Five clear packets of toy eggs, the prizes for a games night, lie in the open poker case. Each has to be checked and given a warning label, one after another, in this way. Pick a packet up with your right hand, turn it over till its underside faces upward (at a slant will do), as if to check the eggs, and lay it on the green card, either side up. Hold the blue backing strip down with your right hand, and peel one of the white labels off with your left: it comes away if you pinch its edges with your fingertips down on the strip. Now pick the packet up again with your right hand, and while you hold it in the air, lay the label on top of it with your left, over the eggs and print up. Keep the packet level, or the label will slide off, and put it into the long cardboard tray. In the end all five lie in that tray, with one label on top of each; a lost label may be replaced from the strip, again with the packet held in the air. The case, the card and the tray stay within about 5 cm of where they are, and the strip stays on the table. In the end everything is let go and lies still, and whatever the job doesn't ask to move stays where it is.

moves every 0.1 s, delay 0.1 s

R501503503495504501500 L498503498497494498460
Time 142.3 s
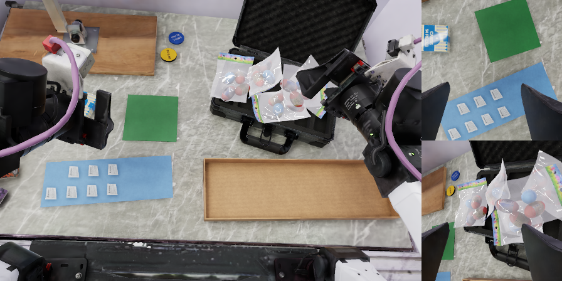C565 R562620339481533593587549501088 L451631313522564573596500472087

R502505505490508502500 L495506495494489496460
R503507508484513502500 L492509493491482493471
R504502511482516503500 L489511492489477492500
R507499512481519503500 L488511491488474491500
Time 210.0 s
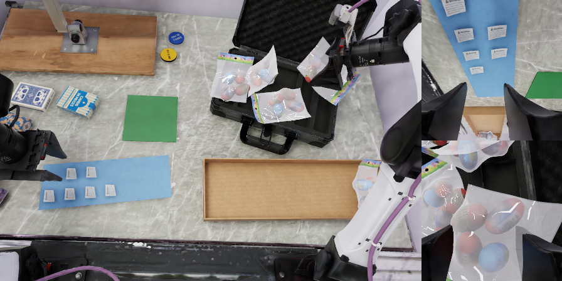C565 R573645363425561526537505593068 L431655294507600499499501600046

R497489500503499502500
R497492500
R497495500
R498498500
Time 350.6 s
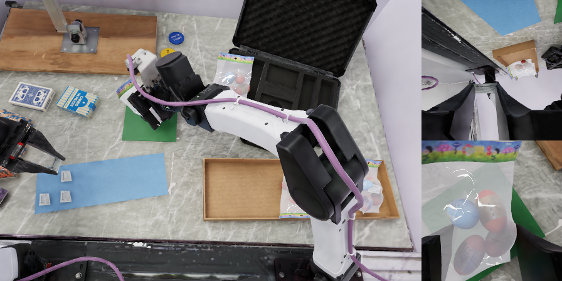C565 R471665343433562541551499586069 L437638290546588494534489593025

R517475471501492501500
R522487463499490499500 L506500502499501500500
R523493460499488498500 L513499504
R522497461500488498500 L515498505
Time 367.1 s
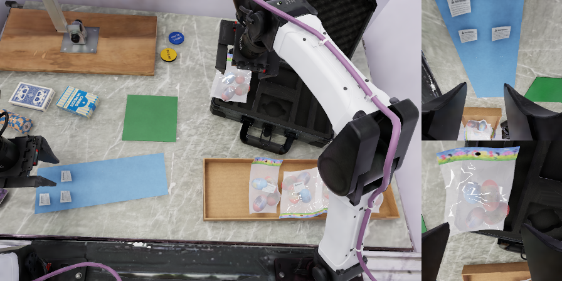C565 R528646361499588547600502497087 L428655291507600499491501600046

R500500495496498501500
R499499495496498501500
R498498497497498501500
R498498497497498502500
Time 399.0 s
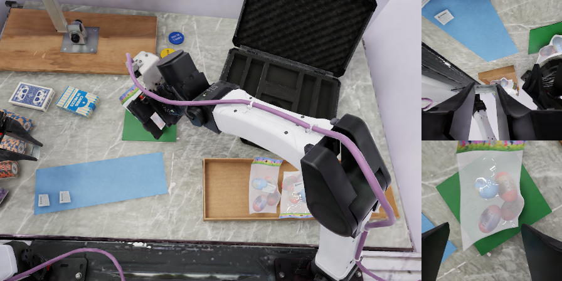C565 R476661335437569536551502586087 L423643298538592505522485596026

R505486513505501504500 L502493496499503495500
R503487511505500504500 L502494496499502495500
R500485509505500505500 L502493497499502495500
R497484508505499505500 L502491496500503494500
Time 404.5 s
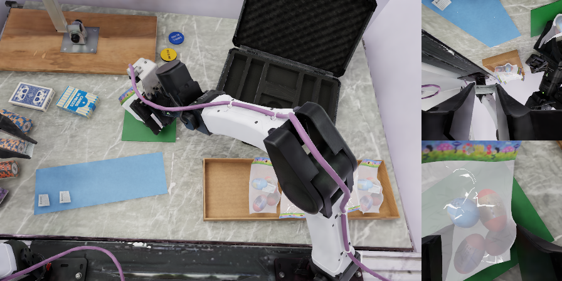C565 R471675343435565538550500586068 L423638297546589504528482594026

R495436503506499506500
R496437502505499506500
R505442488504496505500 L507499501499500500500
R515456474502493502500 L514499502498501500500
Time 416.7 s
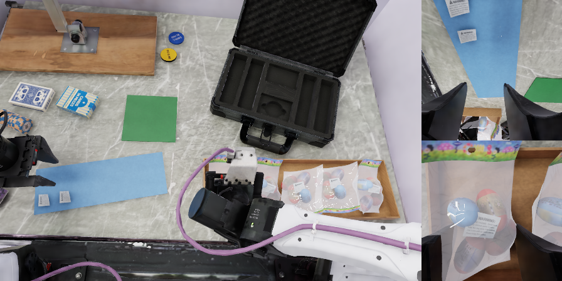C565 R524673292499570571600497505069 L428655291507600499491502600046

hold
hold
hold
hold
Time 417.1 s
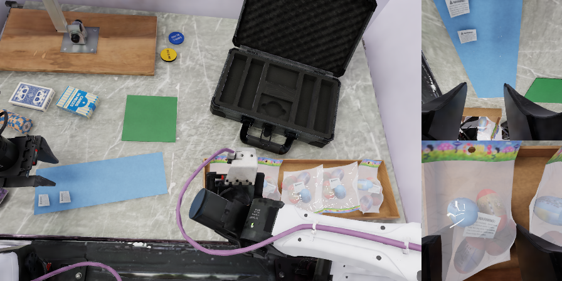C565 R525673292500570571600496505069 L428655291507600499491502600046

hold
R499499500499500501514
R499500500499500500511
R499500500499500500508
hold
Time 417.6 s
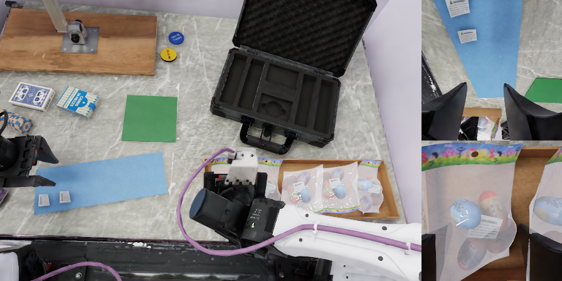C565 R525673292499570571600497505080 L428655291507600499491502600046

hold
hold
R499492499
R498484499
R497471500
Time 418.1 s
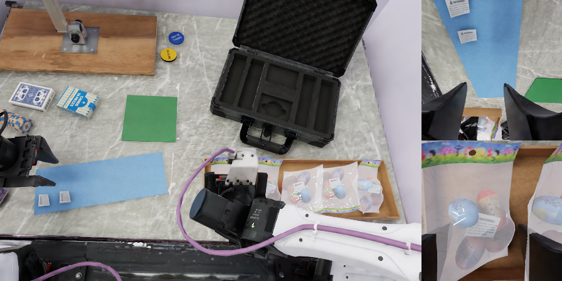C565 R526673292500571571600495505079 L428655291507600499491502600046

R494459501
R501455502499500502500
R509456502497500501500
R529460505492499499508
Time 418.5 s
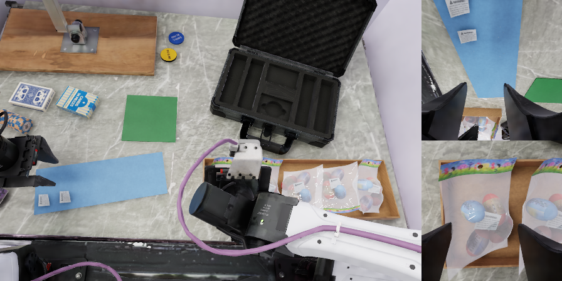C565 R524662293498570572600498505079 L428655291507600499491502600046

R543461508488499498508
R554461510484498499507
R557460508482495499500
R555462506481492499500
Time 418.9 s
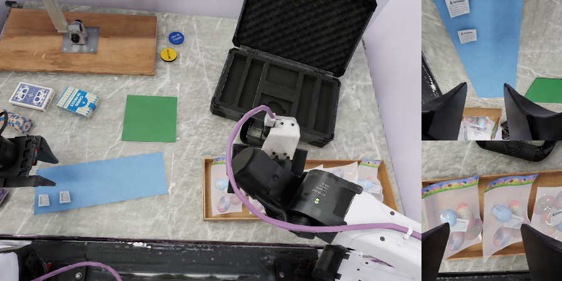C565 R539649298502575566600499498087 L428655291507600499491502600046

R553464504480489499500
R543469501481487500500
R535472500483487501500
R515484497487486501500
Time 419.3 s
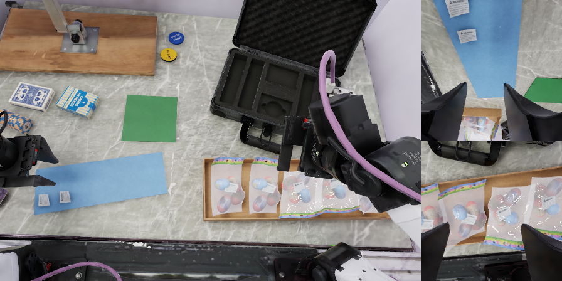C565 R560637302505584554600498494087 L428655291507600499491502600046

R500494495491487502500
R491499495494489503500
R491498498497493503500
R492497502499495503500
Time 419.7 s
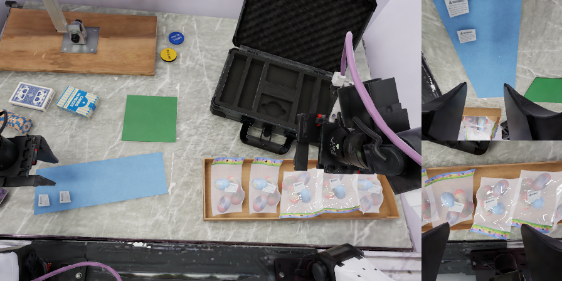C565 R564635300502589546600497502087 L427655291507600499491502600046

R492496504500497503500
R493496505501498503500
R495496504502499503500
R497498503
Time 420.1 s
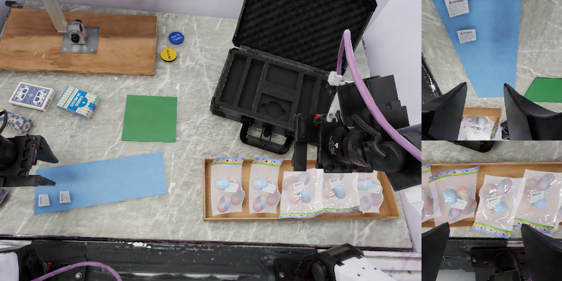C565 R562635300499590544600499506087 L427655291507600499491502600046

R498498503
R499498503
R499498503
R500498503
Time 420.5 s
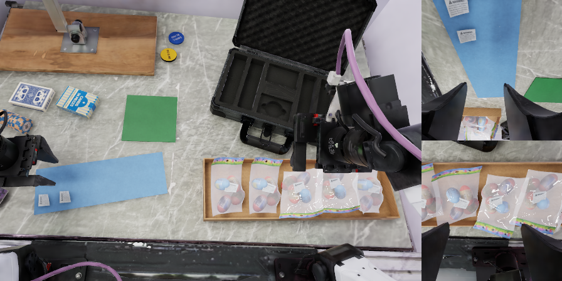C565 R562635300497590544600500506087 L427655291507600499491502600046

R500498503
R500499502
hold
hold
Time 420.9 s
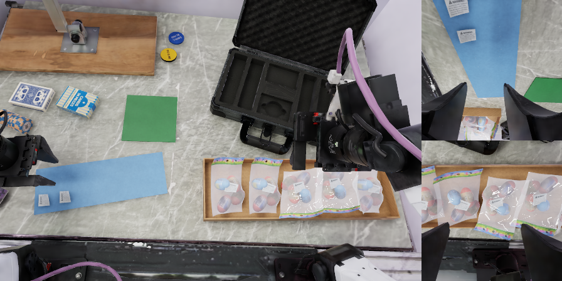C565 R561634301497589546600500506087 L427655291507600499491502600046

hold
hold
hold
hold
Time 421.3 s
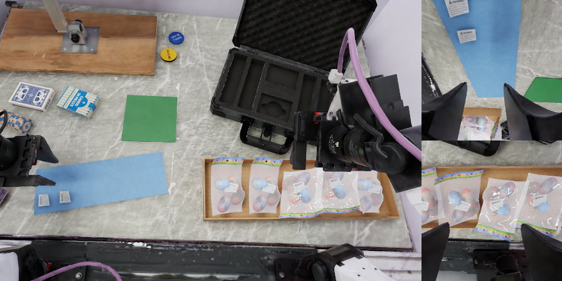C565 R561634301497589546600501506087 L427655291507600499491502600046

hold
hold
hold
hold
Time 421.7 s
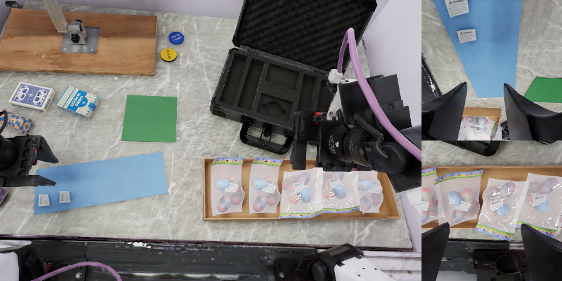C565 R561634301497589546600501506087 L427655291507600499491502600046

hold
hold
hold
hold
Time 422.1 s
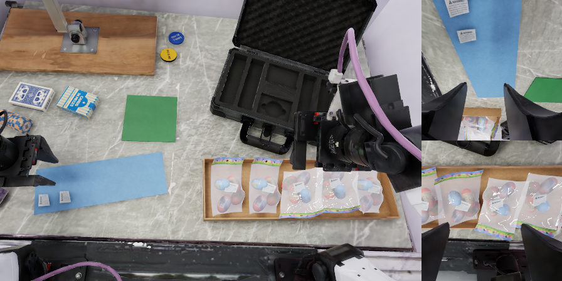C565 R561634301497589546600501506087 L427655291507600499491502600046

hold
hold
hold
hold
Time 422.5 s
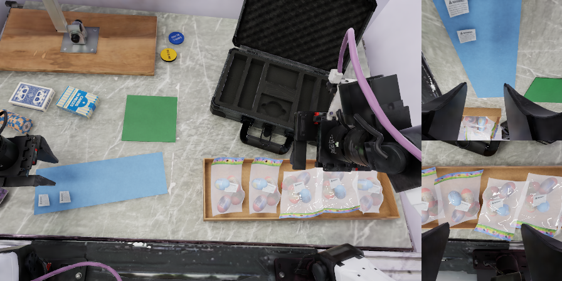C565 R561634301497589546600501506087 L427655291507600499491502600046

done
